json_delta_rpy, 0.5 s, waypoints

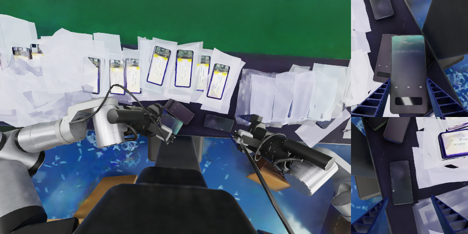R 139 -250 105, 11 46 -88, 97 -26 -1, 84. L 145 54 95, -21 -46 -86, -90 43 0, 65. Camera 311 2 716, -23 -1 -97, 6 -100 -1

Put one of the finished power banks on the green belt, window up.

{"right": {"position": {"x": -0.9, "y": -0.2, "z": -0.3}, "rotation": {"roll": 0.0, "pitch": 0.0, "yaw": 0.1}, "grip": 0.82}, "left": {"position": {"x": 99.8, "y": 5.5, "z": 60.0}, "rotation": {"roll": -0.4, "pitch": -0.4, "yaw": 19.5}, "grip": 0.50}}
